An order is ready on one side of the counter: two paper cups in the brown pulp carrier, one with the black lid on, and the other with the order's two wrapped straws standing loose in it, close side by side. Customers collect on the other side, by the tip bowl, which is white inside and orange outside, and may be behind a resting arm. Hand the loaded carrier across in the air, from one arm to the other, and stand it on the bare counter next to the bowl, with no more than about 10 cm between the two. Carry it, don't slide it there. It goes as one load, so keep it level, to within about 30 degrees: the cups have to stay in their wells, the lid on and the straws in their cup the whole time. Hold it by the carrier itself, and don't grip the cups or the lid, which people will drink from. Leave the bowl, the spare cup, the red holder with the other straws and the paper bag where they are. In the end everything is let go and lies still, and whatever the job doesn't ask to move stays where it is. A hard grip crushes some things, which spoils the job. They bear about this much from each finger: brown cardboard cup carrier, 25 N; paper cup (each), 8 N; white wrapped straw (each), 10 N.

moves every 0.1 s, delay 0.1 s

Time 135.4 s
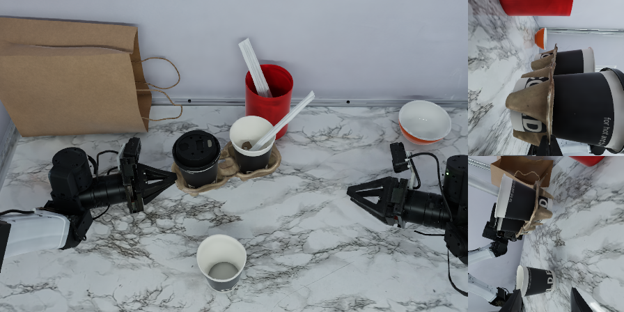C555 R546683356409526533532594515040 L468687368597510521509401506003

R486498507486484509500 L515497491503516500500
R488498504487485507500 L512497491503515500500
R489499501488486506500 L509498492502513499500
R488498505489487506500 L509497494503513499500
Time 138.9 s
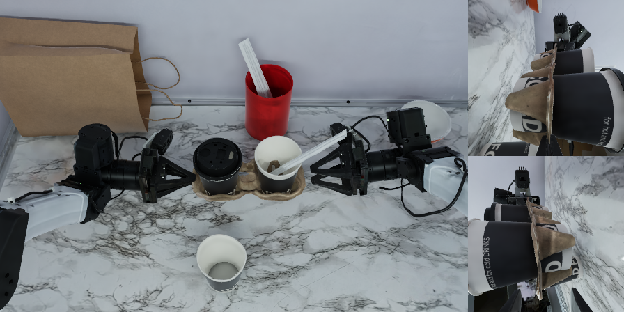C555 R531685366402519497519598499040 L475686366600509498509400501003

R493500499
R492500500
R491500501
R494500502
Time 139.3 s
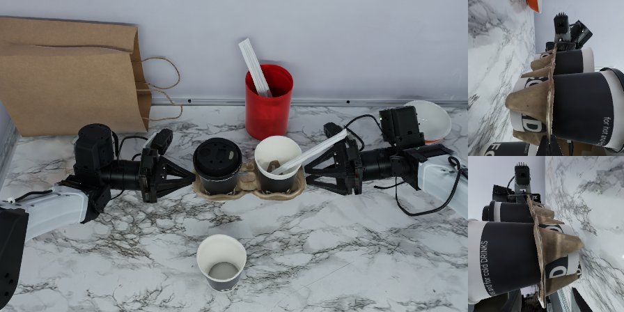C555 R528684365402519495519598499040 L475686366600509498509400501003

R495501503
R497502504
R499503504
R499503503
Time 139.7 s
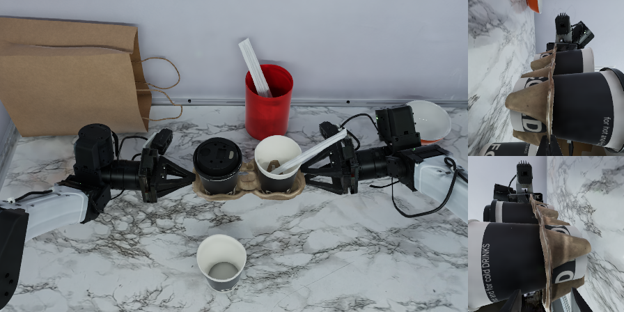C555 R527684365402518495518598499040 L475686366600509498509400501003

R500504503
R500504503500503499500
R501504503
R501505502
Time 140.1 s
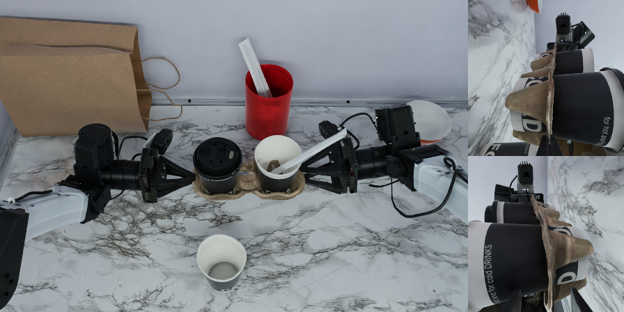C555 R526684365402518495518598500040 L475686366600509498509400501003

R501504501
hold
R501498501
R500496501
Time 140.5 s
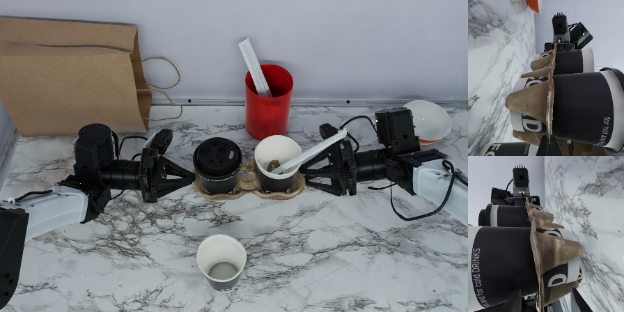C555 R527686366402519497519598498040 L475686366600509498509400501003

R500496500
R500496499
R500496499
R500496499
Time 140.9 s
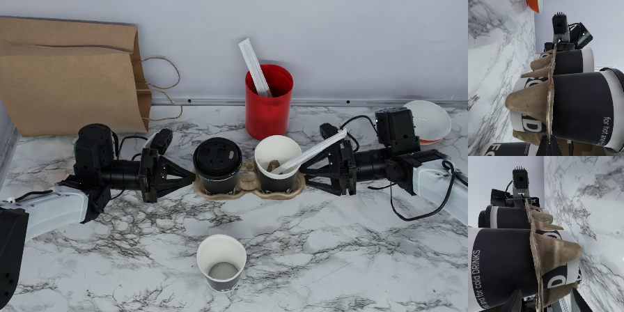C555 R527686366402519497519598498040 L475686366600509498509400501003

R500495499
R500496499
R498494499500499500482
R496493500500499500482
R496493500500500500471
R497492500501500500482
